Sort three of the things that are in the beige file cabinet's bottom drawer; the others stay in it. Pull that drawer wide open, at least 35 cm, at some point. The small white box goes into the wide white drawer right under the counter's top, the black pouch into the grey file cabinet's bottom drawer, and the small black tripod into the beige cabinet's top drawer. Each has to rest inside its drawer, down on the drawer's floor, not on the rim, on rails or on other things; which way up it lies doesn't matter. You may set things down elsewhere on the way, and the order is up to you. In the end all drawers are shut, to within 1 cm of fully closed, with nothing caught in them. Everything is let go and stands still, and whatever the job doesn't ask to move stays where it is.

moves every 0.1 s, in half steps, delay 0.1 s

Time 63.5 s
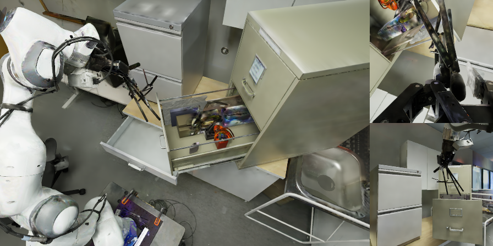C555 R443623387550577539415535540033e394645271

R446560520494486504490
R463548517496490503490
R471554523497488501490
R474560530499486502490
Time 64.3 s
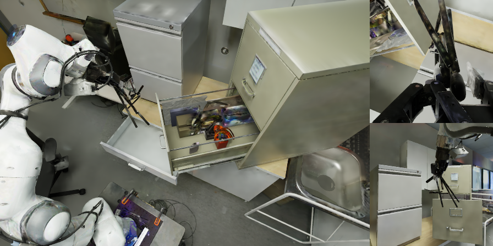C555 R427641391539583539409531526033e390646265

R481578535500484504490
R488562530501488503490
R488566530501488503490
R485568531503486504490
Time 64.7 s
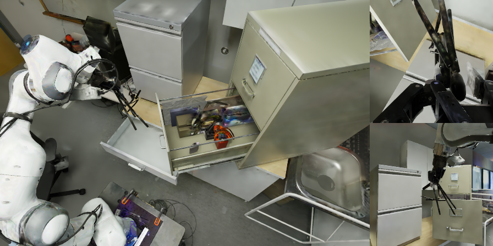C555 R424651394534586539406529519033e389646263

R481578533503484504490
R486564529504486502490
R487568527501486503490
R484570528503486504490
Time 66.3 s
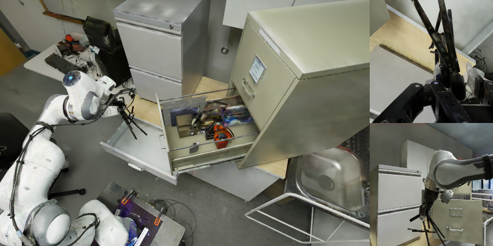C555 R411695404513591539402518491033e391646261

R467584535503482508490
R472570531504486506490
R472574531504486506490
R467576531504484506490e533492528
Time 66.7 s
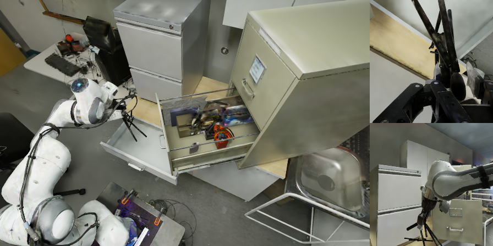C555 R407706407508592539402515485033e393645262

R462586532503482508490e536492531
R466570528503484508490
R468574529503484508490
R468578529503484508490
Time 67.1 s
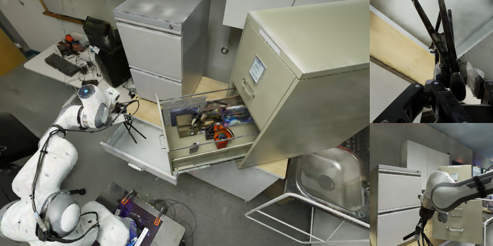C555 R404717409503592538403512478033e396644265

R464586529503484508490
R467572526503486508490
R465576525503486508490
R463578526503484508490
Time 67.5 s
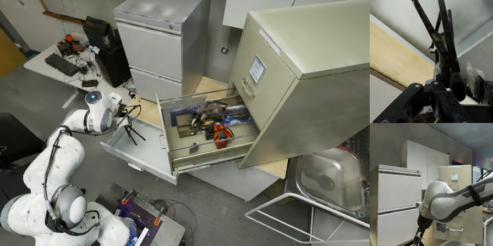C555 R401729410497593537404508472033e399644270

R458588526503484508490
R463572524504486506490
R462578523504486506490
R460580523503486508490
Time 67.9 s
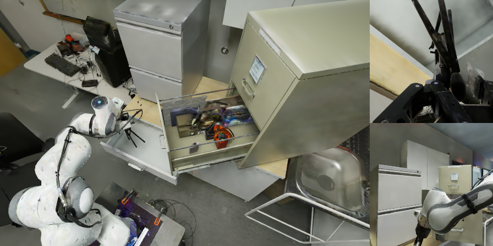C555 R398740412492593536406505465033e402644275

R456590521505484509490
R459574520504486506490
R462574519504488506490
R463568517504488506490
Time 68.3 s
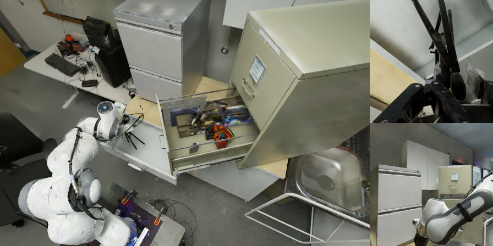C555 R395751413487593535409503460033e406644282

R464566518505488507490
R468550515504492504490
R471544514504492504490
R473538514504494504490
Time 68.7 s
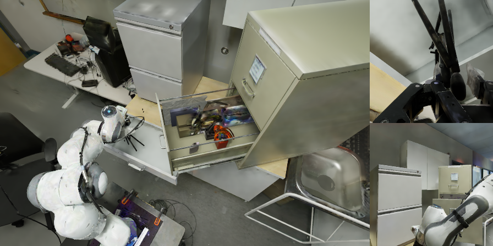C555 R393760413483592534410500456033e409645287

R476534513505494503490
R477526511505496503490
R478524509505496503490
R478522509505496503490
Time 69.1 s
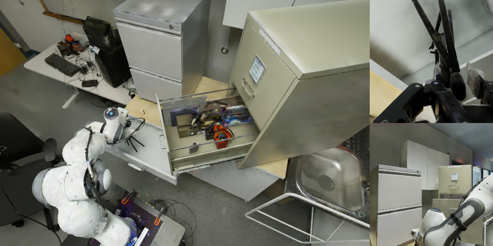C555 R392764414482592534411500454033e411646290

R478522509505496503490
R478524509505496503490
R478524509505496503490
R478520509
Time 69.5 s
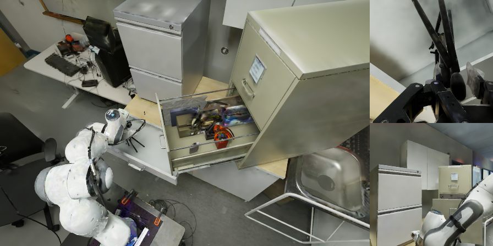C555 R392767414481592534412499453033e411647292

R479514510
R479508510
R479506510
R479504510
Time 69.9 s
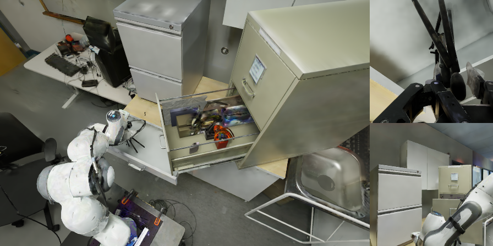C555 R392768414480592534412499453033e412647293

R479504510
R481504506
R487504505
R493502501
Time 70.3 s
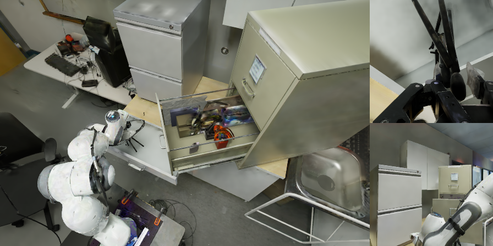C555 R390769415480591536412499452033e412647294

hold
hold
hold
hold
R503498499498500499524
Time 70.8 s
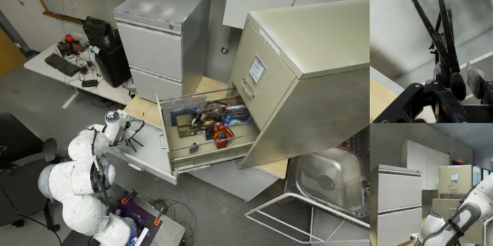C555 R389769415479591536412499452033e412648295

R503498499498500499524
R503498499498500499524
R503498499498500499518
R503500499498500499510
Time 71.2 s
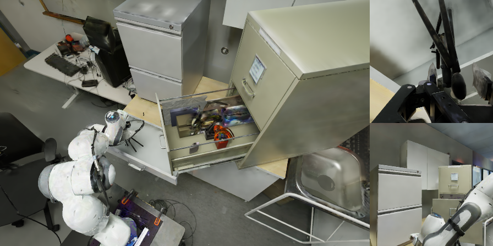C555 R389769415479591536412499452051e412648295

hold
hold
hold
hold
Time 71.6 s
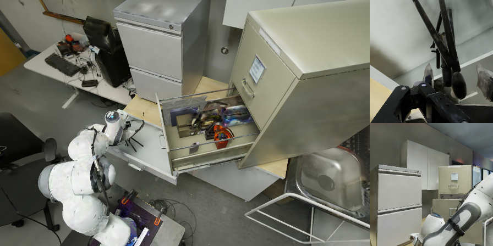C555 R389769415479591536412499452057e412648295

hold
hold
hold
hold
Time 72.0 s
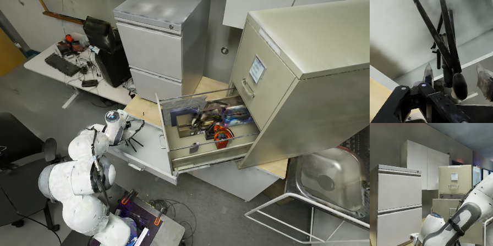C555 R390769415480591536413500452057e412647294

R504466487
R512434475
R532398467499508502500
R550372462497514501500
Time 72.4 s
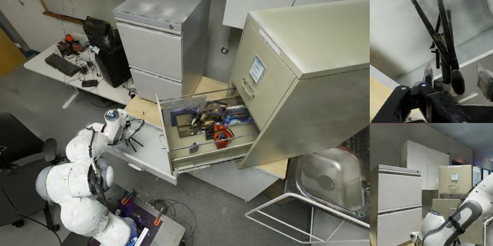C555 R390765414480592535412498453057e411647291

R570360463496524500500
R581356466493530501500
R585358468492536503500
R584364470491540505500
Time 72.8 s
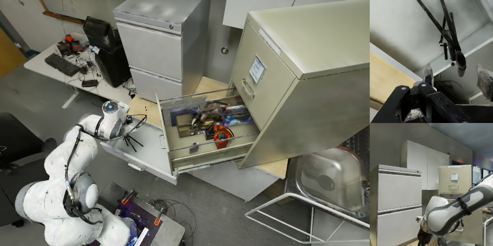C555 R400745409484593534407497464057e404644277

R584368470491540505500
R584370470489540504500
R584372470489540504500
R583372472491540505500
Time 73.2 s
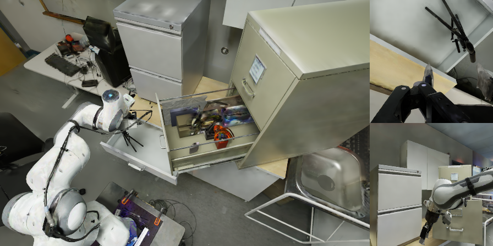C555 R412724404489594532402494484057e399644268

R581372471492540503500
R581372471492540503500
R579372470492540503500
R579374470493540505500
